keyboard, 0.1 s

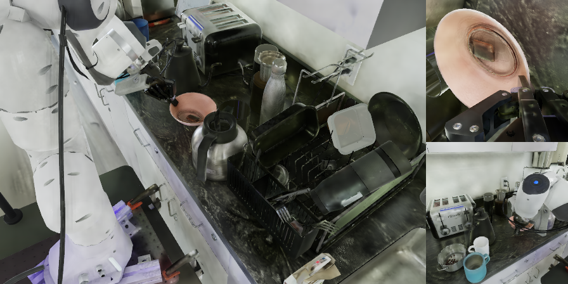R -129 692 870, 53 85 0, -79 50 36, 6. Camera 775, 0 71 70, 100 0 0

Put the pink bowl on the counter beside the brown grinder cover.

> d2 x6
